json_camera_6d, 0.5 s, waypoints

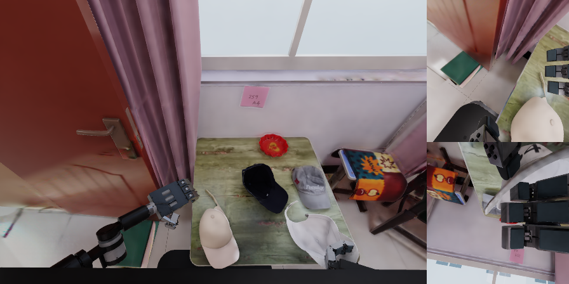R 531 449 841, 45 -44 78, 79 60 -12, 0, tips -113 -76 121, -90 -86 112, -57 -91 106, -34 -107 98. L -164 310 880, -35 64 68, 20 -66 72, 114, tips -111 41 144, -162 176 127, -136 197 129, -110 216 121. Base. Camera 1078, 0 -66 -75
{"right": {"position": [0.531, 0.449, 0.841], "rotation": [0.418, -0.668, -0.616, 0.788, 0.604, -0.119], "gripper": 0.000, "thumb": [-0.113, -0.076, 0.121], "index": [-0.090, -0.086, 0.112], "middle": [-0.057, -0.091, 0.106], "ring": [-0.034, -0.107, 0.098]}, "left": {"position": [-0.164, 0.310, 0.880], "rotation": [-0.916, -0.387, -0.109, 0.195, -0.665, 0.721], "gripper": 0.114, "thumb": [-0.111, 0.041, 0.144], "index": [-0.162, 0.176, 0.127], "middle": [-0.136, 0.197, 0.129], "ring": [-0.110, 0.216, 0.121]}, "base": [0.000, 0.000, 0.000]}

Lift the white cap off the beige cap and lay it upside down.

{"right": {"position": [0.531, 0.454, 0.844], "rotation": [0.417, -0.666, -0.618, 0.790, 0.602, -0.116], "gripper": 0.000, "thumb": [-0.113, -0.075, 0.122], "index": [-0.090, -0.086, 0.112], "middle": [-0.057, -0.091, 0.106], "ring": [-0.034, -0.107, 0.098]}, "left": {"position": [-0.164, 0.309, 0.878], "rotation": [-0.917, -0.384, -0.106, 0.194, -0.663, 0.723], "gripper": 0.114, "thumb": [-0.111, 0.041, 0.144], "index": [-0.163, 0.176, 0.127], "middle": [-0.136, 0.197, 0.129], "ring": [-0.109, 0.216, 0.121]}, "base": [0.000, 0.000, -0.001]}
